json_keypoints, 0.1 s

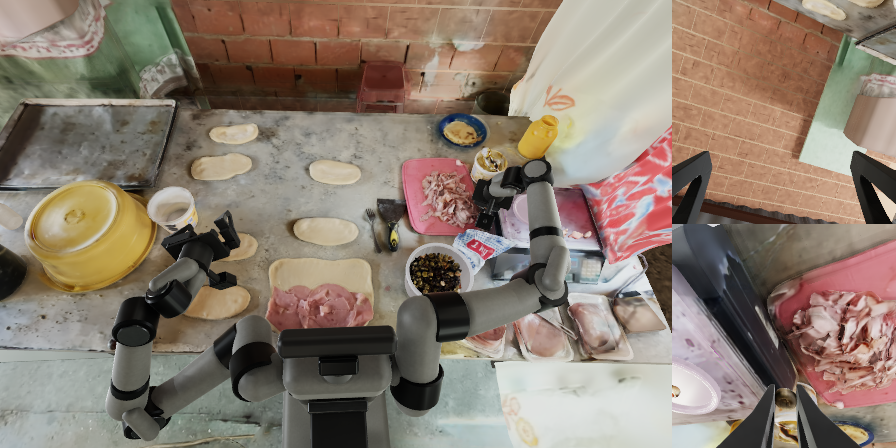R 451 -473 190, 17 -18 -97, 47 88 -9, 13. L 275 255 445, 94 -1 -34, -11 94 -33, 89. Camera -133 16 1102, 51 -3 -86, -5 -100 1
{"right": {"points": [430.8, -450.6, 306.2, 442.9, -487.2, 191.4, 458.4, -458.2, 188.5]}, "left": {"points": [162.3, 256.0, 485.6, 269.1, 305.8, 426.8, 281.0, 203.8, 462.3]}}

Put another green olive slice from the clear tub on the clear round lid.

{"right": {"points": [434.4, -473.4, 305.0, 448.7, -511.2, 190.9, 465.3, -484.0, 188.4]}}
